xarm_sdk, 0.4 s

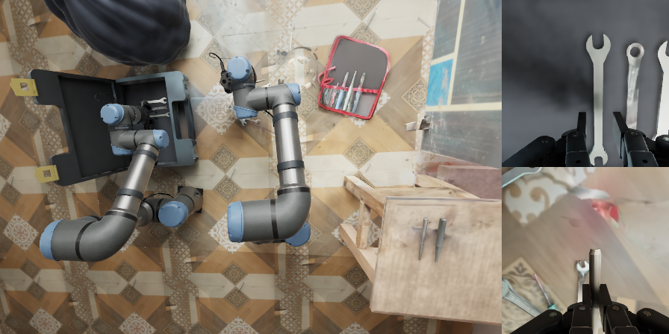R 612 -1 91, 0 -1 -100, 95 32 -1, 9. L 425 469 43, -1 0 -100, 98 19 0, 26. Camera 470 -143 1175, -21 9 -97, 10 -99 -12
right.set_servo_cartesian([612.1, -1.3, 91.4, -179.7, 0.3, 108.4])
right.set_gripper_position(88)
left.set_servo_cartesian([424.7, 468.7, 43.5, -179.7, -0.2, 101.2])
left.set_gripper_position(249)

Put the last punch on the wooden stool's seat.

right.set_servo_cartesian([639.1, -153.4, 219.8, -180.0, 0.4, 92.5])
right.set_gripper_position(1)
left.set_servo_cartesian([424.6, 468.8, 43.4, -179.8, -0.2, 101.1])
left.set_gripper_position(246)
